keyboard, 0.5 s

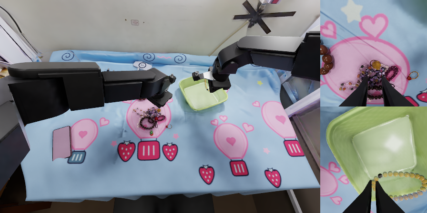R 228 505 367, -1 100 0, 0 0 100, 6. L -8 545 317, 0 100 0, 77 0 -64, 22. Base. Camera 599, 0 87 49, 100 0 0

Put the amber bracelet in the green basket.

R> x6 L> d3 f1 w2 x1
